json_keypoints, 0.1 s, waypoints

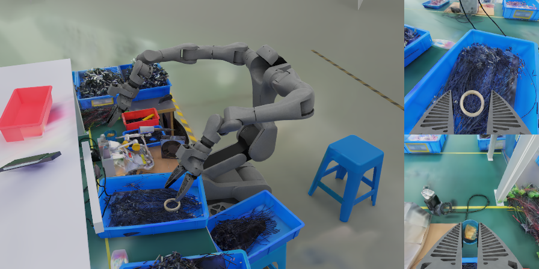R 801 -149 118, 59 -2 -81, -2 -100 1, 34. L 632 436 95, 64 13 -76, 21 -98 0, 81. Camera 886 1480 1111, -28 -77 -56, -94 34 0
{"right": {"points": [730.9, -146.9, 215.2, 801.8, -122.1, 117.9, 800.7, -175.6, 118.1]}, "left": {"points": [555.3, 420.3, 185.7, 642.7, 387.0, 95.2, 621.8, 485.6, 94.9]}}

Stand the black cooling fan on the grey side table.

{"right": {"points": [731.0, -147.2, 217.7, 801.4, -121.7, 120.2, 800.5, -175.2, 120.3]}, "left": {"points": [555.6, 420.9, 185.6, 642.8, 386.7, 95.1, 622.7, 486.3, 95.1]}}
